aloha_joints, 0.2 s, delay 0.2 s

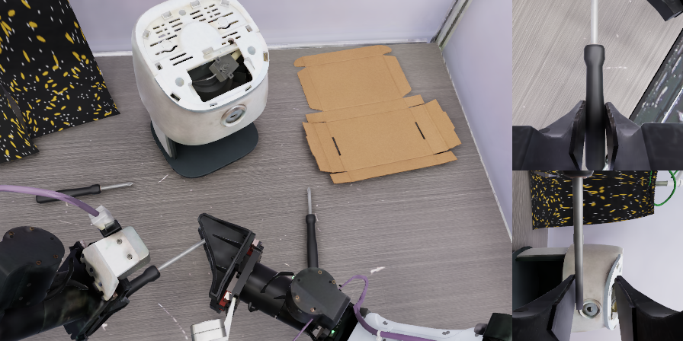R joints 54 85 24 62 -8 -91, 253 25 212, 47 88 1, -1 0 100, 34. L joints -39 48 52 -48 11 11, 164 136 210, 42 -60 -69, -82 -58 0, 19. Camera -2 2 866, 47 -7 -88, -3 -100 7
[-0.689, 0.841, 0.902, -0.835, 0.189, 0.185, 0.21, 0.937, 1.488, 0.418, 1.077, -0.135, -1.585, 0.38]

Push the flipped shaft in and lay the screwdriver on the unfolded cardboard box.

[-0.689, 0.838, 0.902, -0.835, 0.189, 0.185, 0.00, 0.935, 1.469, 0.393, 1.054, -0.181, -1.582, 0.39]
